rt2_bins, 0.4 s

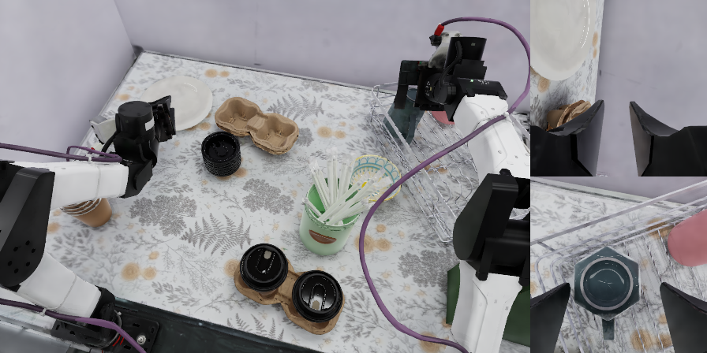R 628 -228 127, 76 15 -63, 19 -98 -1, 91. L 458 329 142, 87 37 -32, 28 16 95, 28. Camera -31 -23 750, 51 13 -85, 24 -97 0

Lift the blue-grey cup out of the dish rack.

0 131 129 124 128 128 128 0 128 128 141 128 129 128 177
